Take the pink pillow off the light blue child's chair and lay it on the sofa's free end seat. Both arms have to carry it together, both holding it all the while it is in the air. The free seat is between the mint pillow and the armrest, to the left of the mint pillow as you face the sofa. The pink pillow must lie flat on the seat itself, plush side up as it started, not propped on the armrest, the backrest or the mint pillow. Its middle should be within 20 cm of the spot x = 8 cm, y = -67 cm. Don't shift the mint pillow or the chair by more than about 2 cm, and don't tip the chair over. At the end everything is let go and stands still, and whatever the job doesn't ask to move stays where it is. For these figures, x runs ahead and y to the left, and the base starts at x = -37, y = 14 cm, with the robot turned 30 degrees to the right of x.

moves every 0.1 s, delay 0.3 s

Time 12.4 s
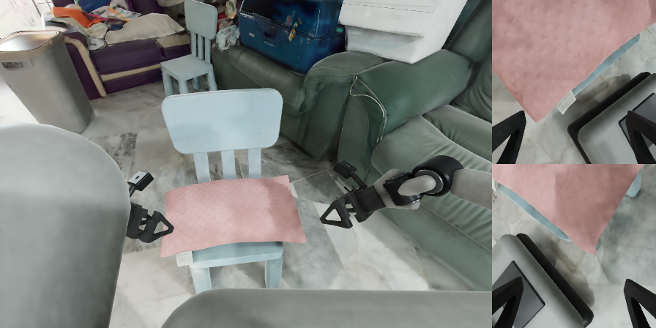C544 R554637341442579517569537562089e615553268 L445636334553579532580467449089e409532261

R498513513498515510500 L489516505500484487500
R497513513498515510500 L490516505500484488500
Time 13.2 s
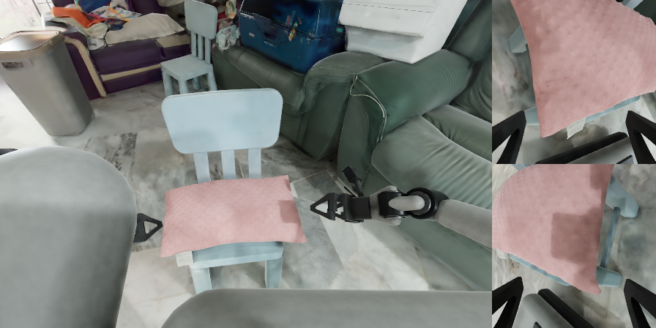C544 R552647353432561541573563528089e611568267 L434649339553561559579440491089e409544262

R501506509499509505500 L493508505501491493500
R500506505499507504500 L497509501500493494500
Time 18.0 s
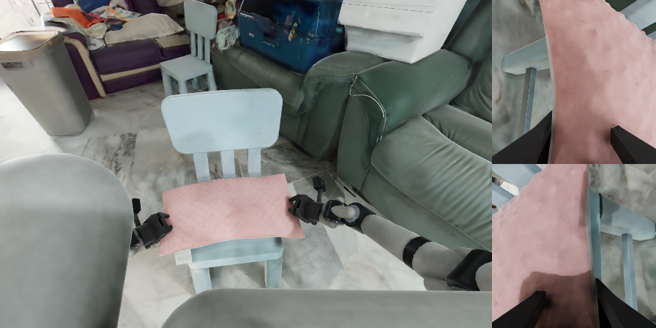C544 R532669373436551557566574508035e584590279 L440672360544552573568427511037e422575272

R493499498 L511500501
R492499498 L511500501
R492499497 L510500500
R492499497 L510500500
R492499497 L510500500
R493500497 L510500500
R493500497 L510500500
R492499497 L510500500
R492499497 L511500500
R493500497 L510500500
R494492495 L511492498
R493484492 L512484496
R497475487500499501490 L513473493500503499490
R497468485 L513465493501504499490
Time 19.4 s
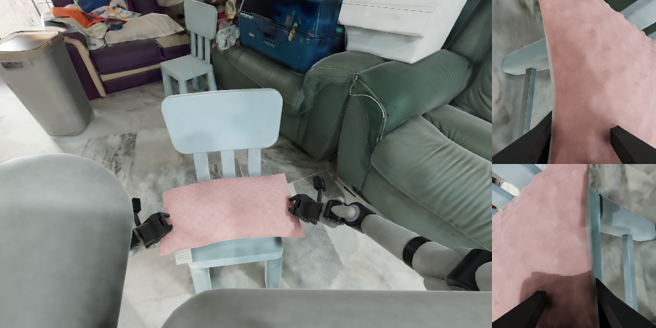C544 R532668373436551557566574508035e584590280 L440672361544552574568427511037e422576272

R504459482499501502490 L519456494501505499490
R509453480500502502490 L523450495501506499490
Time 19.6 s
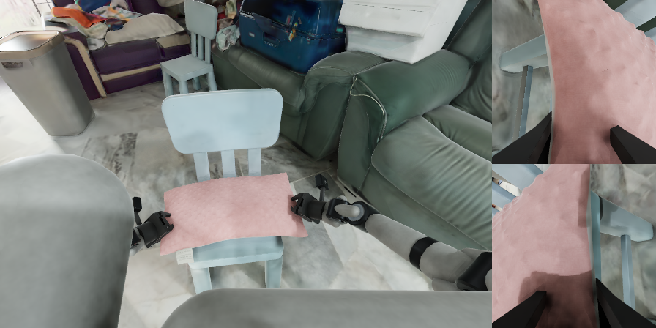C544 R534665372437552557567573508034e588589277 L442668359544552573568427512037e420572270

R514453477500503503490 L528448497501507500490
R517455477500504503490 L532450498501507500490
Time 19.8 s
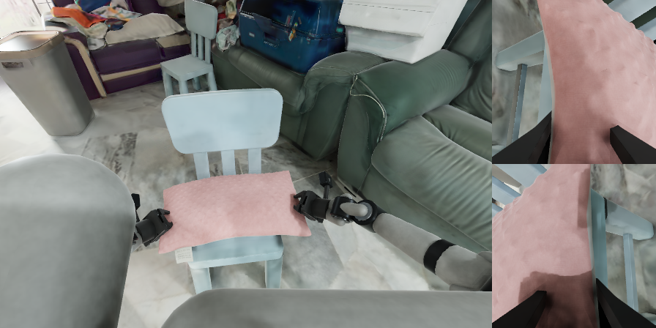C544 R536659369437552558567574507034e594587273 L444662357545553572568427511037e416567268

R520456477500504502490 L535452499500508499490
R520456478500504502490 L536452500500508499490
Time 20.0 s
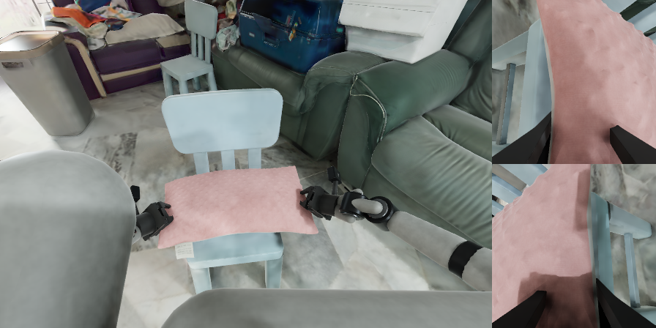C544 R539649366439552560567574505034e601583269 L447652357547553571568428509036e413560267

R521456478500504502490 L538452501500508499490
R521456477500505502490 L539453500500509499490
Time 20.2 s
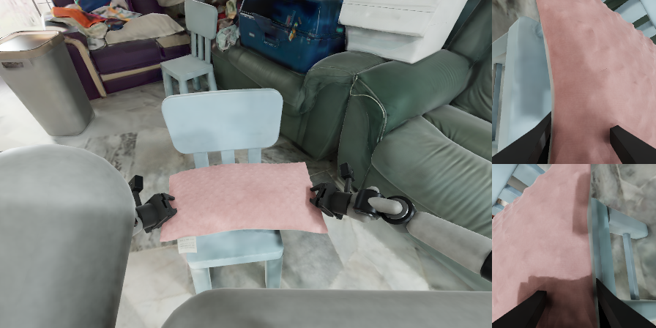C544 R543643363440551562567574503034e606579265 L451645356549553570569428506036e411554267

R521456477500505502490 L539453500500509499490
R521456477500504503490e514422493 L540452500500509499490
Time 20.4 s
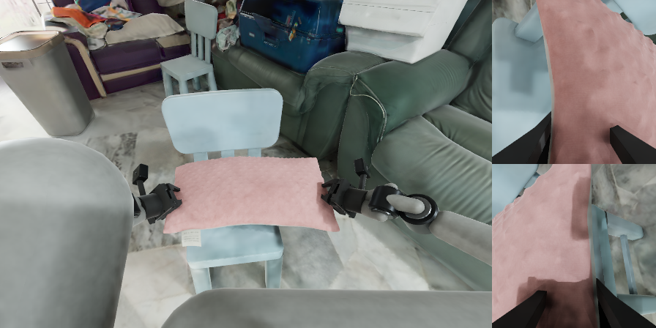C544 R551632358444551565567574500034e614569260 L458634357552553567570428503036e410548266

R519456479500503503490e505419494 L539452500501508499490
R516453482500503502490 L536451500501508498490
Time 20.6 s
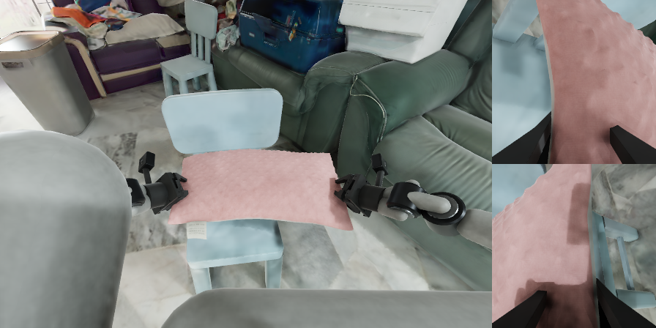C544 R556624354447551568567574496034e619557256 L463626357555554564570429499036e410544266

R510455489502502501490 L530454501502506498490
R504461490502501502490 L525460499501506499490
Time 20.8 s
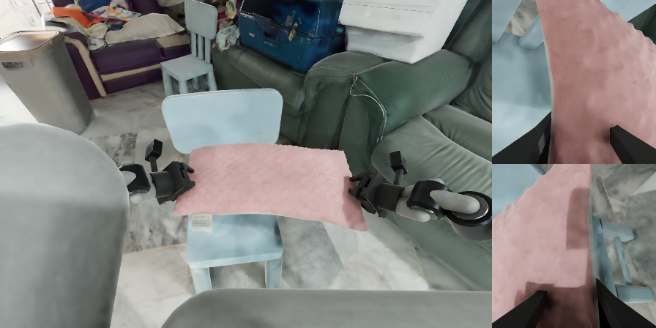C544 R561619351449551570566575494034e621546255 L468620357557555562571430497036e410541267

R497478493 L518476498501504499490
R492487497501498503490 L512487498501503498490
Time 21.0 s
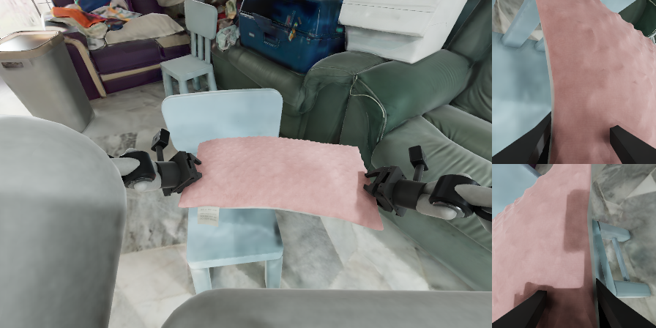C544 R567609347452551571565575490034e620529253 L474610357559555559571429495036e410537267

R489494498501497503490 L509494497
R489495498501497503490 L509494497
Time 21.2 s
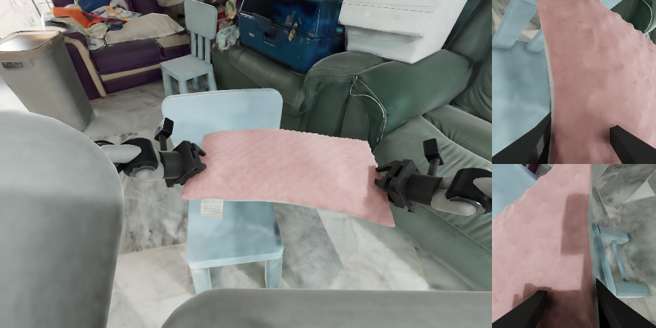C544 R569604345454551573565575489034e619521251 L477605357560555558571430493036e410535267

R489495498500498503490 L509495497
R489496497500498503490 L509494497
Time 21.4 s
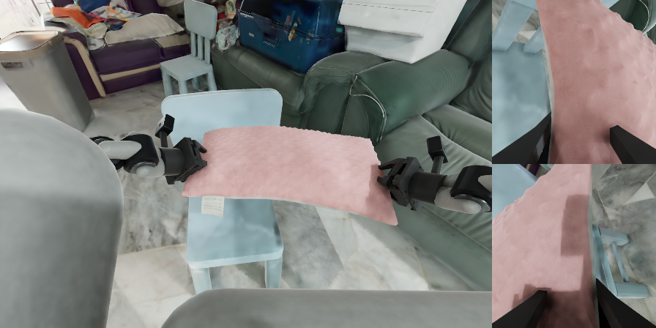C544 R570603345454551573566575489034e619519251 L478604358560555558571430493036e410534267

R489496497500498503490 L509494497
R488495498501497503490 L509494497
R488495498501497503490 L509494497
R489495498500498503490 L509495497
R489496497500498503490 L509494497
R489495497500498503490 L509494497
R489495498500497503490 L509494497
R489495498501498503490 L509494497 B502496497
R489496497500498503490 L509494497 B503491494
R488495498501497503490 L509494497 B504486491
R489495498501498503490 L509494498 B504482490
R489495498501498503490 L509494498 B504481489
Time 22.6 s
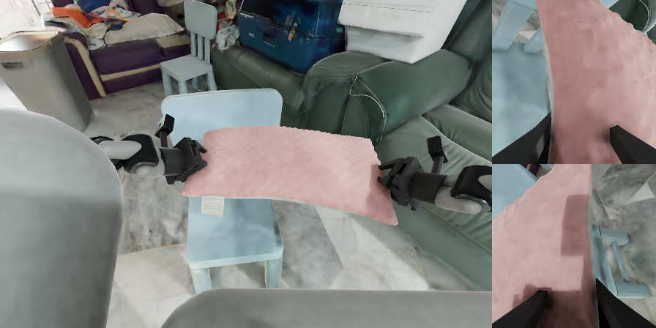C544 R570603345454551573565575489034e619519251 L478604358560555558571430493036e411534267

R488495498501497503490 L509495497 B504481489
R488495497500497503490 L509495497 B504481490
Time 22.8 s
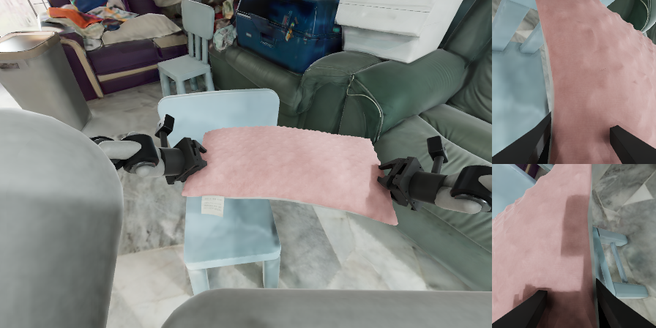C544 R570603345454551573565575489034e619519251 L478604357560555558571430493036e410534267

R489495498501498503490 L509494497 B504481490
R489496498500498503490 L509494497 B504481490
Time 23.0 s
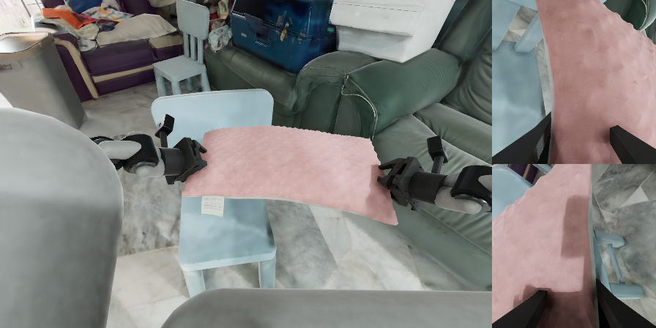C544 R570603345454551573565575489034e619519251 L478604357560555558571430493036e410534267

R489495498501498503490 L509494497 B504481490
R489495498500498502490 L509495497 B504481489
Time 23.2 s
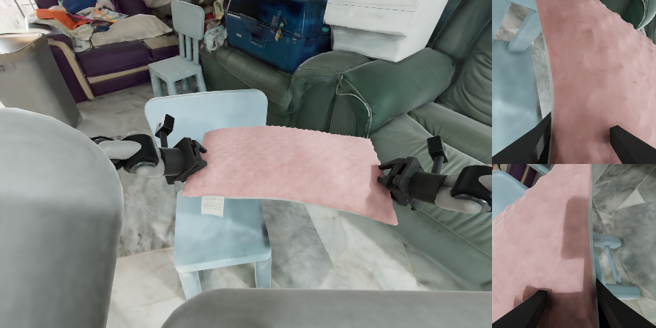C544 R570603345454551573565575489034e619519251 L478604357560555558571430493036e410534267

R489495498500497503490 L509494497 B504481489
R489495498501498503490 L509494497 B505482489
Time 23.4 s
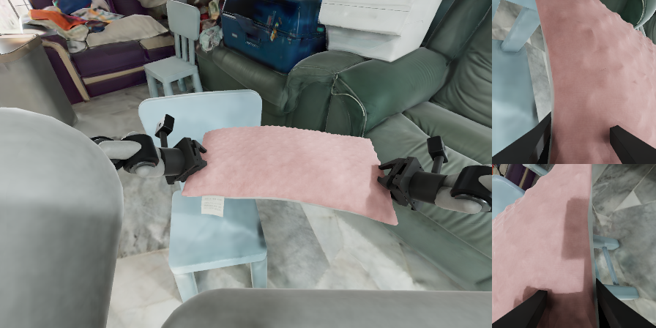C544 R570603345454551573565575489033e619519251 L478604357560555558571430493036e410534267

R489496497500498503490 L509494498 B505482490
R489495498501498502490 L509494498 B505482490
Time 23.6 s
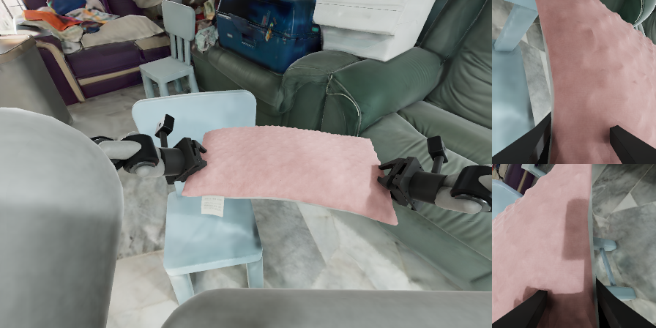C544 R570603345454551573565575489033e619519251 L478604357560555558571430493036e410534267

R489495498501498502490 L509494497 B504481490
R488496498500497503490 L509495497 B504481490
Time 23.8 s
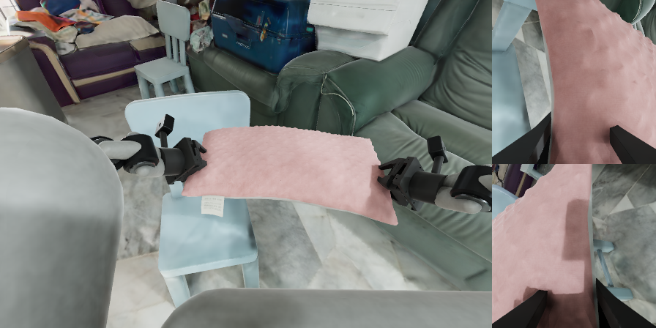C544 R570603345454551573565575489033e619519251 L478604357560555558571430493036e410534267

R488496497500497503490 L509494497 B504481489
R489496497500498503490 L509494498 B504481489
